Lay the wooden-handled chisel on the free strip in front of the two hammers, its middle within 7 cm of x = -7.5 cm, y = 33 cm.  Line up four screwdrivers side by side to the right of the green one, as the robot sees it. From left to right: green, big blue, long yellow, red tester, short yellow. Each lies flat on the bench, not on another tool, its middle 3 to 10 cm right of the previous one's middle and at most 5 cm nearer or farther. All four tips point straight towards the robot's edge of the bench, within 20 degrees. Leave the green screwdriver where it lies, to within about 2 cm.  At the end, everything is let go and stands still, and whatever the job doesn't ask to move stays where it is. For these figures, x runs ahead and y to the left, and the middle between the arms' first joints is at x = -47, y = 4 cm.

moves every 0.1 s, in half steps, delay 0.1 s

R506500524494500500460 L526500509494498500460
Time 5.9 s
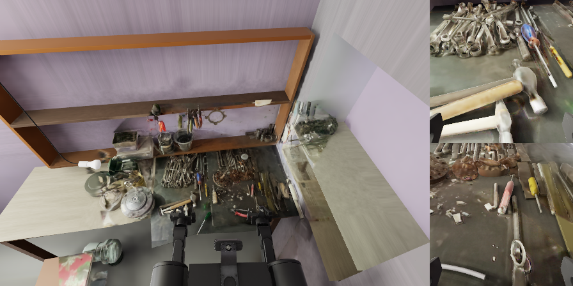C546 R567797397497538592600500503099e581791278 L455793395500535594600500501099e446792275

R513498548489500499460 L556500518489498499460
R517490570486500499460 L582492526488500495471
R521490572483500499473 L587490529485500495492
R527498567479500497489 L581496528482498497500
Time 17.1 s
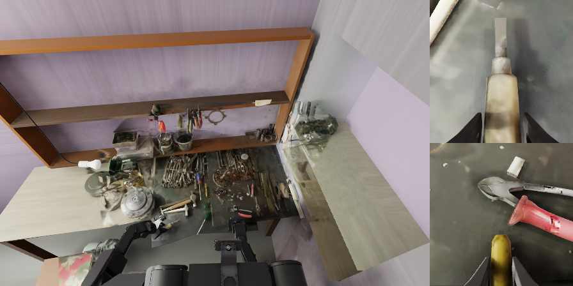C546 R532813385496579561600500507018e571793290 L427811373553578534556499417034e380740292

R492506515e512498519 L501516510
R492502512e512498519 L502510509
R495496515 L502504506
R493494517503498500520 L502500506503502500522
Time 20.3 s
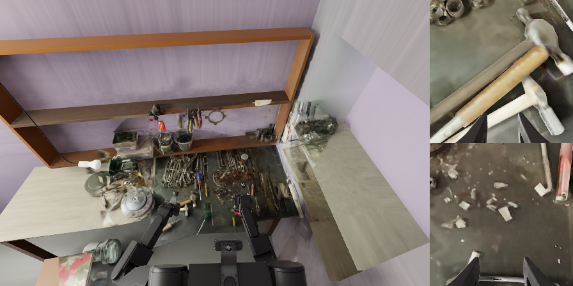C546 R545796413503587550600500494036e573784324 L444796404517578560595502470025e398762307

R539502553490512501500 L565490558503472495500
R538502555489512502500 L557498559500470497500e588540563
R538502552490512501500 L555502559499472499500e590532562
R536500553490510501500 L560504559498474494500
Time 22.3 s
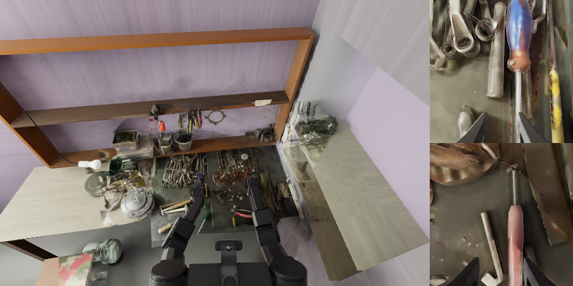C546 R565806440508593537598500480036e577768346 L472803437489577563599501516025e443771339

R503502500 L510500502
L510496502
L510496502
L507496502
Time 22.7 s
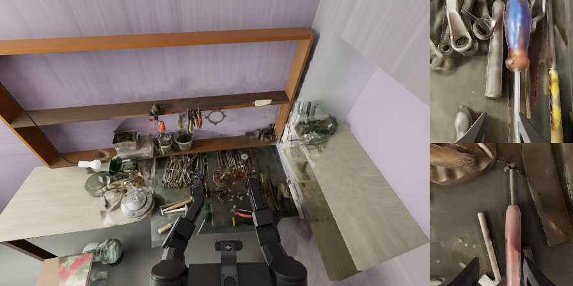C546 R565806440508593537598500480036e578768346 L472804437489577563599501516025e443771340

L506498500
hold
hold
R504514502 L506514516
R511526504 L510526529
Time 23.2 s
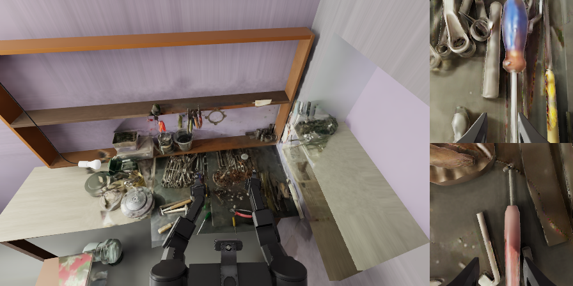C546 R566806440508593537598500480036e578768346 L473803437490577563599500516025e443771340

R511524498 L506526522
R514524498 L498526515
R515524502 L492528518
R516524500 L492524515
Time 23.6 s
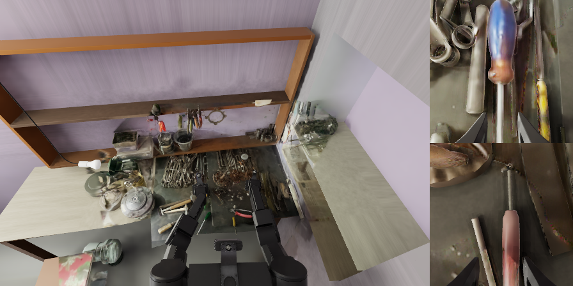C546 R567810441507592538598501480036e578768346 L476808442491576564599500514025e447769343

R511516498 L495518512
R508506501 L495516512
R507504499 L494514508
R507504499499502499486 L493512507
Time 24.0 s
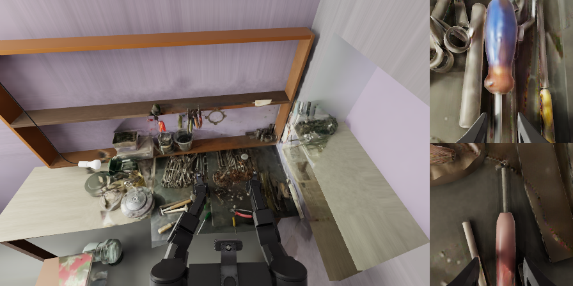C546 R568813441507593537598500480036e578768346 L476811445490577563599501514025e449767345

R506504498499502499486 L494510508
R504510499500502500492 L494510505
R503516500 L496506504
R501516499 L497504503
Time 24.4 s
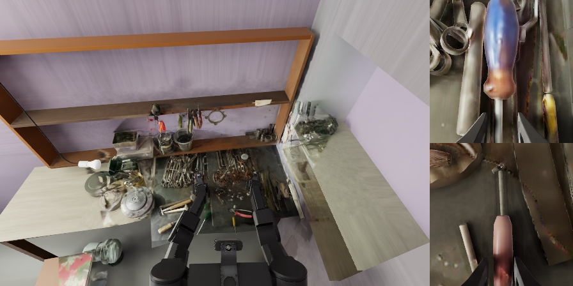C546 R569813442508592538598500479021e578767347 L476812446490577563599501514025e450767346

R499512496 L496502501
R498510494 L496502501
R498510494497500500479 L496500501500498500475
R498510494497500500479 L496500501500498500475
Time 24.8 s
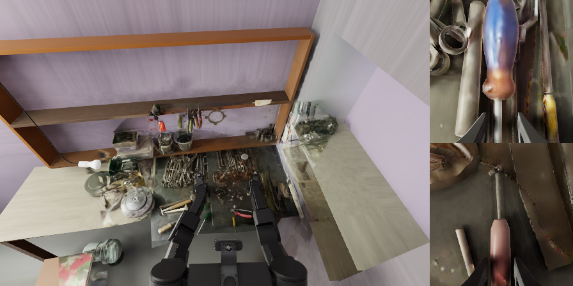C546 R569814442508592538598500479019e578767347 L476813446490577563599501515019e450766347

R498510494497500500484 L497500500500500500488
R498508494497500500484 L499498501
R498508494497500500484
R496508496
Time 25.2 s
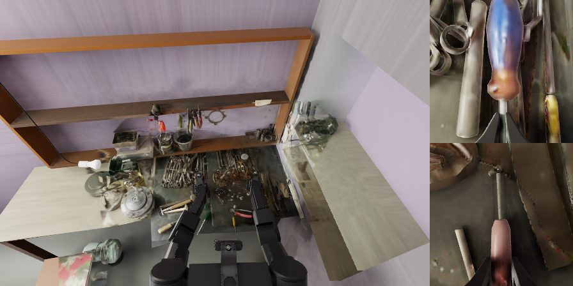C546 R569814442508592538598500479017e578767347 L475813446490577563599501515005e450766347

R496508496
R499506496
R500504497
R500504497
R500504497
R500504497
R500504497
R500504497
R498482486 L496480498
R494460476 L490460495
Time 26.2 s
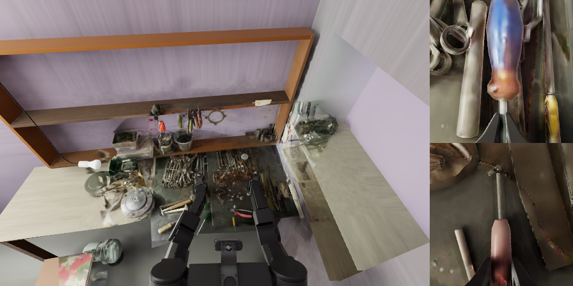C546 R569814442508592538598500479017e578767347 L475813446490577563599501515005e450766347

R492446475506484500490 L492436494
R492434485510468499490 L481424493507500502496
R507428493511462498490 L487434474507502502496
R510434496511460498490 L505446458504502502496
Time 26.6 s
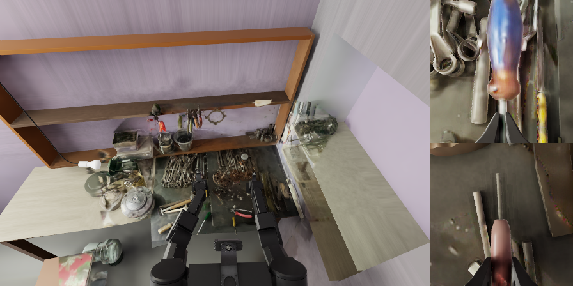C546 R566808435501594534600501492017e582770343 L474801445491578562599499516005e447766346

R504448489510460499490 L525474438
R497458484509460498490 L535494431504506502496
R497464481507458496490 L537502427504506502496
R497466481507458499490 L530502428
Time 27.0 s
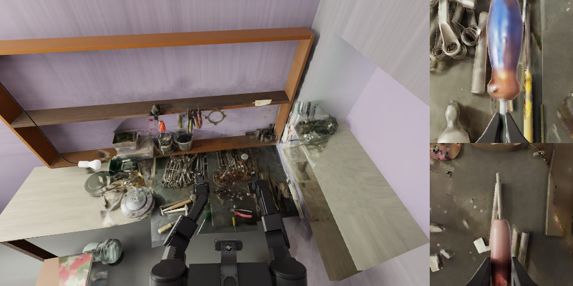C546 R566802433491593534598502521017e590769340 L479796434491578562599500515005e445770341

R497470481507460499490 L532498431
R497474479507460496490e554476495 L532498431
R493480477506460498490e555472496 L535502428
R498480480507458493490 L537504427
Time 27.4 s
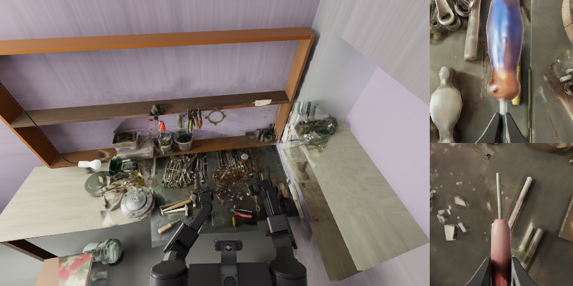C546 R563800428480593530588504548017e598766339 L485796422490577563599500516005e445776334

R491476484507458496490 L541502426
R487476485507458499490 L543500427500506497496
R491474490507460499490e537458515 L544500426500506497496
R499476490506462498490e541450519 L544498426e521530452
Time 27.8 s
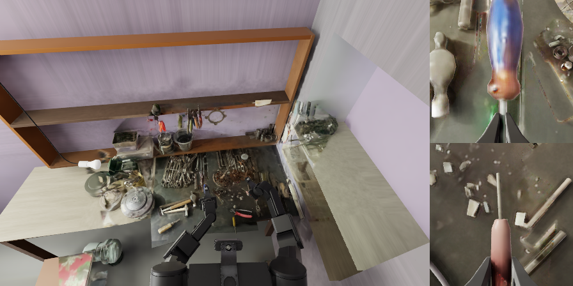C546 R560800422471593524570503572017e604763339 L490796409489577563599501515005e446780327

R505482488505458493490 L550500424500506497496e529532448
R497484487506460498490 L554502423500506494496
R491484487504460499490 L550504426502504496496
R491484484504460499490 L545508428
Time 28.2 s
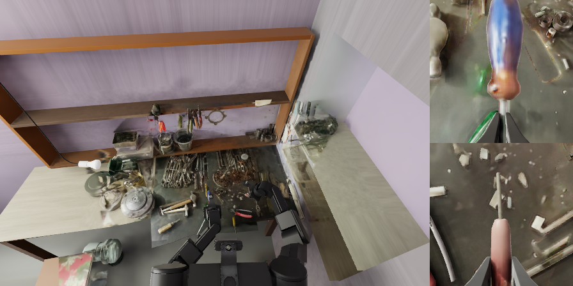C546 R558799418466593516546501589017e609756342 L496797397489577563599502514005e450785319

R497482487504460499490e517454525 L537534443499504496496
R495482486504462499490e515454526 L525554459499504496496
R506484495503476495490 L511546474e511514461
R499486493504476499490 L505542482494502502496e509510471
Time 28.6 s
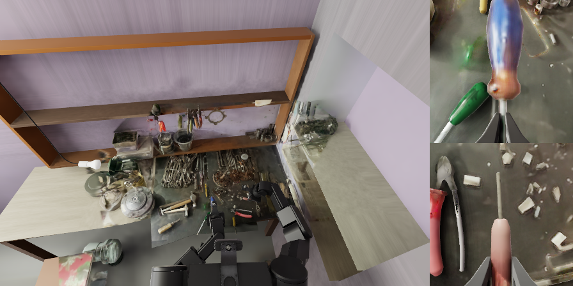C546 R556799413463593507522501598017e610750346 L501801389492576565599500513005e452788313

R490488482503464500490 L505538490
R488486481504460499490 L502538493
R484484485504464499490 L499536490
R486484491504476499490e500470518 L501528489
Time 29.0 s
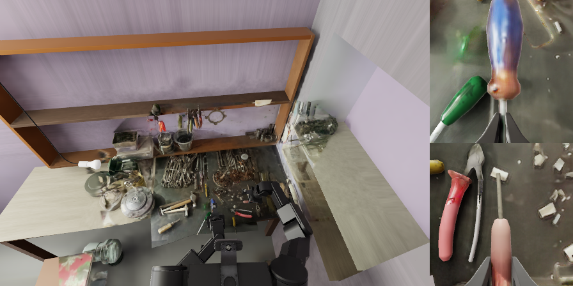C546 R556799409462593498499501600017e610747348 L501806389491576565599501512005e453789310

R482486492504480499490e502470517 L501524489
R488484489506478498490 L499524490
R491482490506480500490 L501526489
R489482494506484500490 L499524487
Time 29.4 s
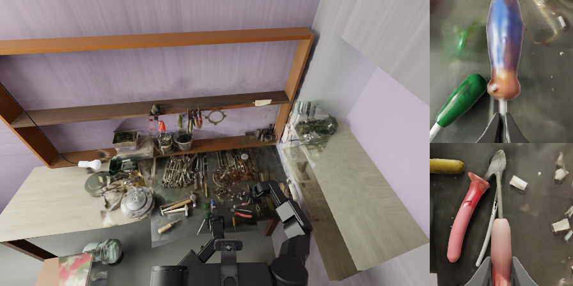C546 R554799405463593493487502599017e609744351 L501809389492576565599501512005e453789309

R485482495506484500490e505474512 L501518489
R481480493507482502490e508468515 L501516489
R492480494507484496490 L501514489e493498501
R500480497506490498490 L501514489496500498514e491498502
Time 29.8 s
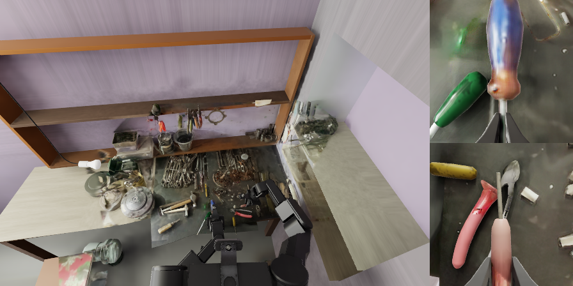C546 R552799403463592490479502598017e609742352 L501810389492576564599500513005e453789309

R499484499506494500490 L502510490497502500514
R496482501506494500490 L498508494499502501512
R496482501506494500490 L496506496
R497482503504496502490 L496506496
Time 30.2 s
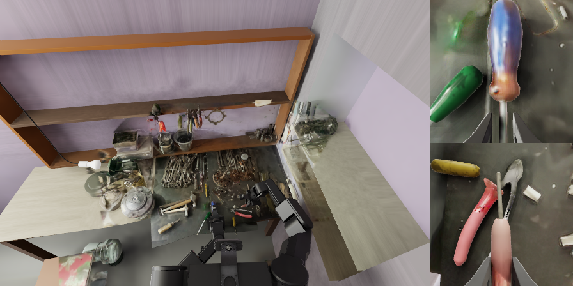C546 R552799403464593490477502597017e610741352 L502811388493577564599499513017e453789309

R497482503504496502490 L497506497
R500486503 L500504497
R500490503
R499496499
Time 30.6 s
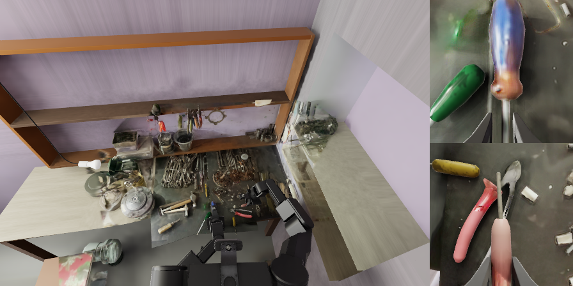C546 R552797403464593491476500597017e610740352 L501811388493577563599500512017e452789309

hold
hold
hold
hold
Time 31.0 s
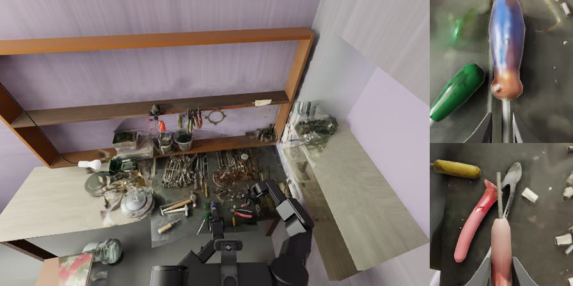C546 R552797403463593491475500597017e610740353 L501812387493577563599500512017e452789309

R481500490500484500490 L500470500
R463500479500468500490 L499442501
R449498484501462501490 L497418530504500499500
R429492486502458506490 L496414549
R441488485503454500490 L486440566501500499500
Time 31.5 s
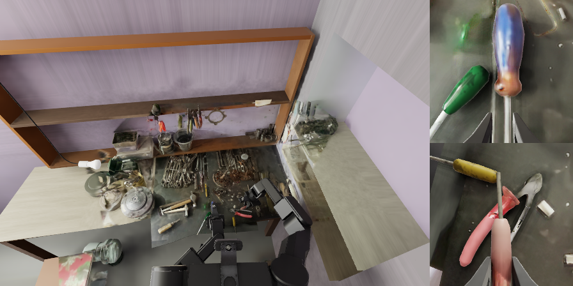C546 R549798400466592483458501591017e608737356 L501805388492580560599501512017e451787313

R449494481503454500490e462438547 L481464573497498497500
R446500476501454499490 L474482579493496498517e504478550
R455500476502452496490 L470494578490496501517e504476550
R455500479501454499490e442428543 L477498574487496498510
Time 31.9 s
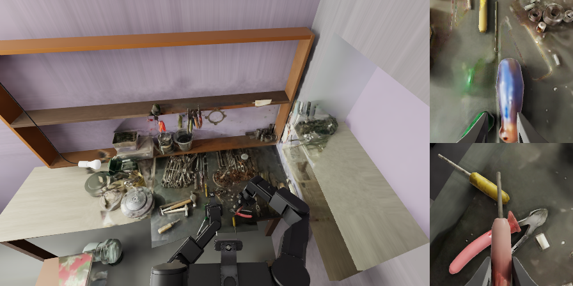C546 R542797397471592475434499575017e602724364 L497798401494582557599500511028e450783324

R459502481502454496490e438432539 L480492577489498499500
R463500479502456496490 L478490578489498499500
R459504481501456499490 L483492577489498499500
R458504476499454499490 L484496576489498499500
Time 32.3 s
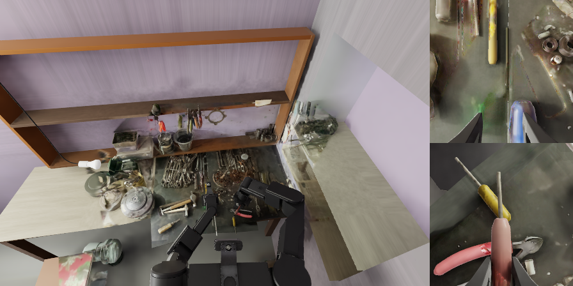C546 R537797394479593469416498554017e592712370 L492798415494586550599501511033e450776335

R459502481500454497490 L488496574487498498500
R454500482501456499490 L491494572487498498500
R457502479501456499490 L493492573489498496500
R456506478501456499490 L493504570489498496500e515442559
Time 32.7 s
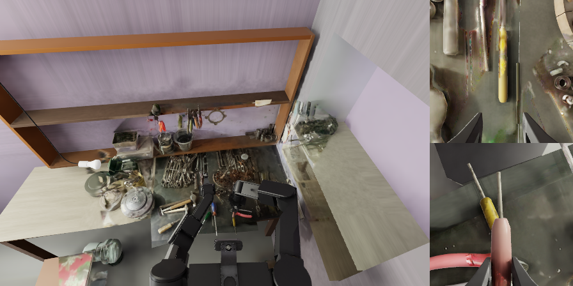C546 R532797392487593464405499531017e584707373 L488797427494590544599501511033e450769344

R455506476501458499490 L493514565490498498500e518444554
R463504482501472499490 L495514539494500502500
R471506486500480500490 L509528522494500500500
R476508491500482500490 L519534518
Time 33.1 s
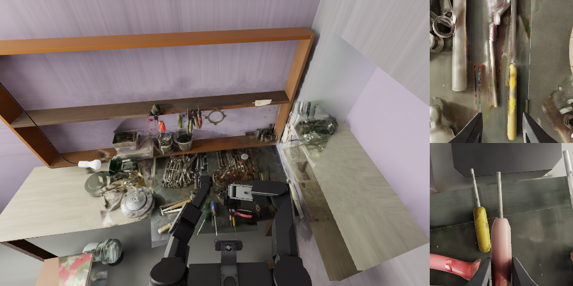C546 R526798388497593463400499506017e575704375 L484798441494591540599501512033e452759354

R476508491501482499490 L516536515495500497500
R473506494501486499490 L512518516
R478508496501486499490e484518500 L515512514
R480512499503486500490e487522501 L519514507
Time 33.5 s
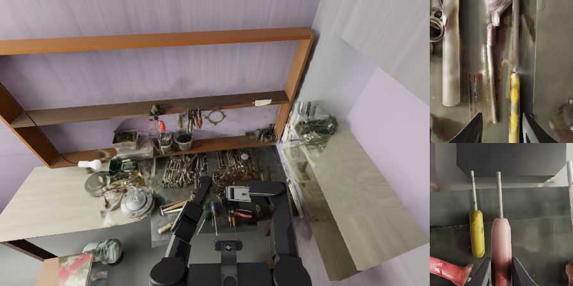C546 R525799387502593463400501497017e572705376 L483804444494592539599501512033e454757355

R472518487497492505490 L522514504
R478520482494494502490 L522506504e511486512
R482520486 L521502506e509484513
R482520492 L512500511
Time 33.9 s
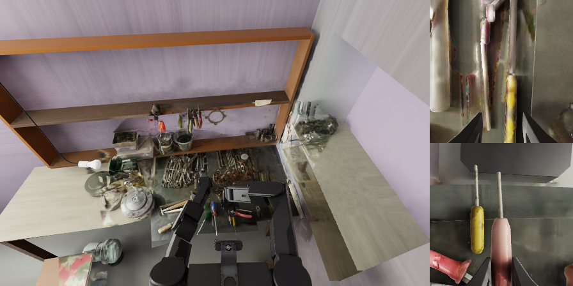C546 R524800387503593464400500492017e572706376 L484808444496592538599499513033e455756356

R483526493 L508508509
R485526492e493534498 L511510504
R485520492e494530500 L517504501
R481514488 L523496501
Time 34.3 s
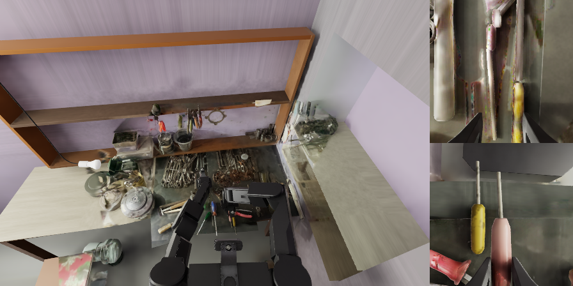C546 R524802387505593464400501490017e571708375 L482809445494592538599501513033e455755357

R485508495 L525492502
R486506496 L525492502
R486508496 L525492502
R489508496 L521492503
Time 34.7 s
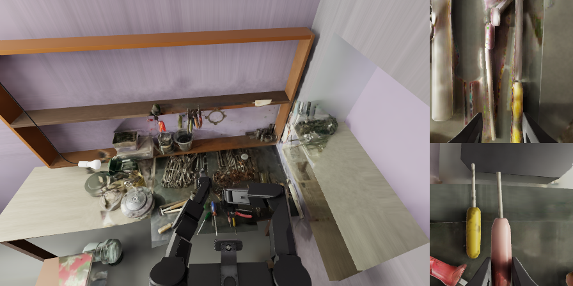C546 R523802387504593463400500491017e571709375 L483809445494592538599501513033e456755357

R490506495 L510494502
R492502497
R494500500
hold
